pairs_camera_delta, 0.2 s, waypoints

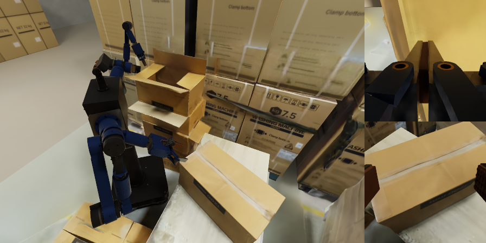R 8 145 766, 77 32 55, 25 64 -72, 75. L -347 -532 1541, 35 77 53, 73 12 -67, 0. Camera 1150, 0 -75 -66

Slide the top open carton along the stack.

R: position x=+0 y=+0 z=+0 rotation rx=+0.0 ry=+0.0 rz=+0.0 | L: position x=-6 y=-6 z=+11 rotation rx=-2.5 ry=-1.3 rz=+1.5
